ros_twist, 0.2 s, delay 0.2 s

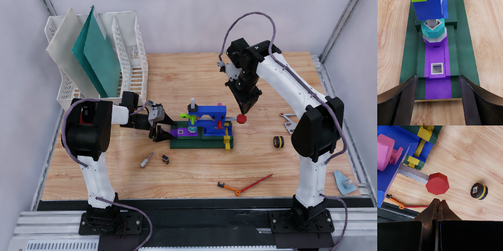R 332 -134 169, 12 7 -99, 48 -87 0, 0. L 326 109 51, -2 -97 -22, -100 4 -8, 50. Camera -200 51 920, 53 0 -85, -1 -100 -1

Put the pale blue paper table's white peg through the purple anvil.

right_twist: {linear: {x: 0.001, y: 0.003, z: 0.000}, angular: {x: 0.00, y: 0.00, z: 0.00}}
right_gripper: {position: 0.000}
left_twist: {linear: {x: -0.002, y: 0.000, z: 0.001}, angular: {x: -0.01, y: -0.01, z: 0.01}}
left_gripper: {position: 0.050}
